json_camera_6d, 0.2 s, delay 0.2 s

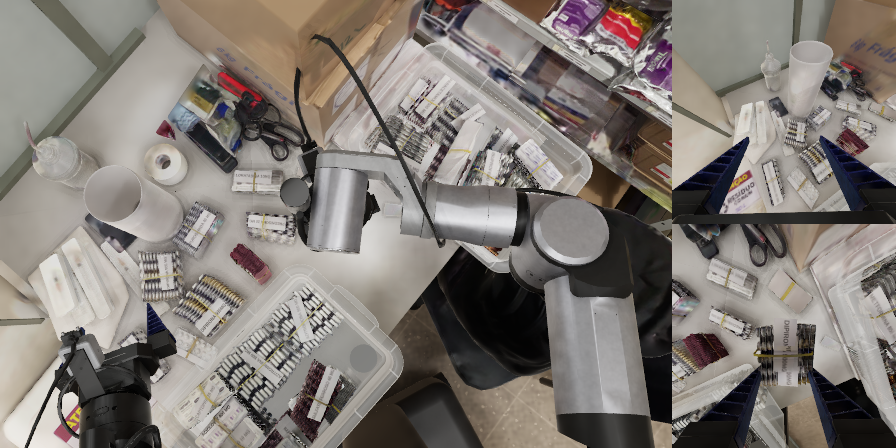R 2 -6 994, -4 2 100, 92 -38 5, 64. L -333 146 885, -29 -68 68, 94 -34 6, 103. Camera 1105, 0 -14 -99
{"right": {"position": [0.002, -0.006, 0.994], "rotation": [-0.381, -0.925, 0.003, 0.924, -0.380, 0.048], "gripper": 0.064}, "left": {"position": [-0.333, 0.146, 0.885], "rotation": [-0.188, -0.654, -0.733, 0.940, -0.337, 0.060], "gripper": 0.103}}

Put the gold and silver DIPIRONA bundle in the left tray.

{"right": {"position": [-0.017, 0.030, 0.905], "rotation": [0.108, -0.994, -0.001, 0.994, 0.108, -0.019], "gripper": 0.023}, "left": {"position": [-0.333, 0.146, 0.885], "rotation": [-0.188, -0.654, -0.733, 0.940, -0.337, 0.060], "gripper": 0.103}}
